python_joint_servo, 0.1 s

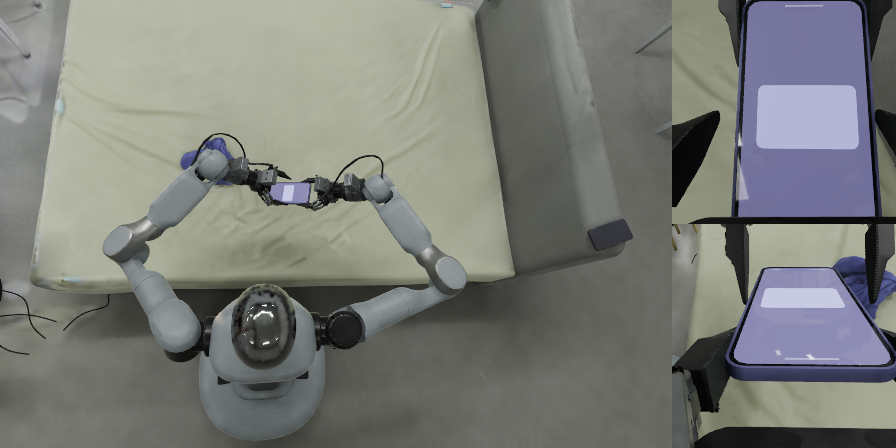R joints -151 -21 112 98 61 -12 -54, 474 -125 353, 13 81 -57, 99 -16 -1, 83. L joints -2 -58 31 -84 -40 24 62, 484 -88 340, -13 -86 -50, -99 15 0, 98. Camera -7 1 1723, 26 -17 -95, -4 -98 17
right.servo_j([-2.635, -0.372, 1.950, 1.708, 1.069, -0.213, -0.939])
right.gripper.move(0.083)
left.servo_j([-0.028, -1.007, 0.549, -1.474, -0.691, 0.414, 1.086])
left.gripper.move(0.098)

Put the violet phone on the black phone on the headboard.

right.servo_j([-2.633, -0.369, 1.952, 1.704, 1.069, -0.213, -0.940])
right.gripper.move(0.061)
left.servo_j([-0.026, -1.001, 0.549, -1.477, -0.690, 0.412, 1.087])
